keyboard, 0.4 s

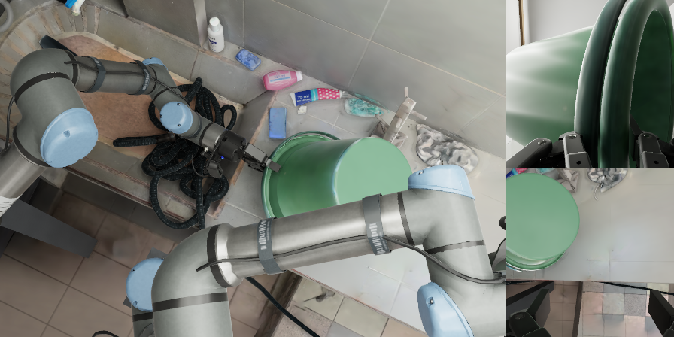R 396 940 87, 5 97 25, 90 6 -42, 87. L 91 1387 371, 85 -14 -50, 12 99 -7, 37. Camera 1535, 2 97 26, 100 -2 0

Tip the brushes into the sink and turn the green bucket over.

L> a10 f18 w6 i2 j4 x37
